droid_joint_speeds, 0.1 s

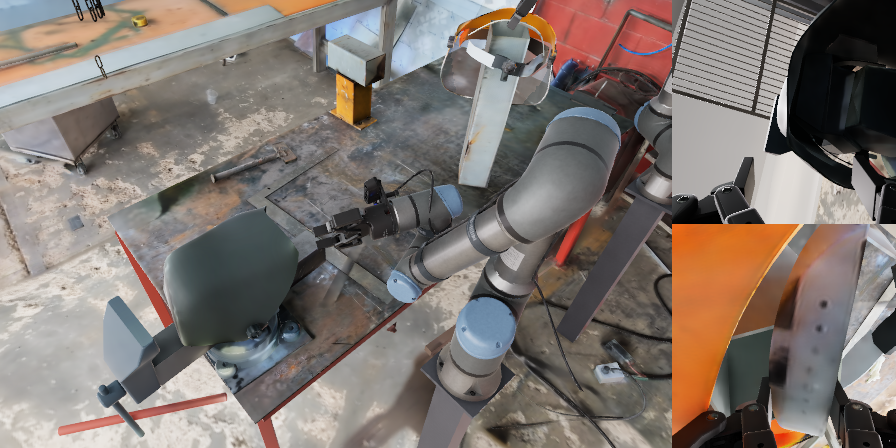R joints -35 -94 -65 -85 92 207, 446 -74 542, 23 39 -89, -50 83 23, 38. L joints -71 -87 -152 49 135 65, 342 678 325, 43 90 -12, 23 -23 -95, 68. Camera -215 1074 1085, 54 -43 -72, -64 -77 -2

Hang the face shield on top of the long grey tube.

[0.00, 0.00, -0.02, 0.01, 0.00, 0.00, 1.00, 0.00, 0.00, 0.00, 0.00, 0.00, 0.00, 0.23]
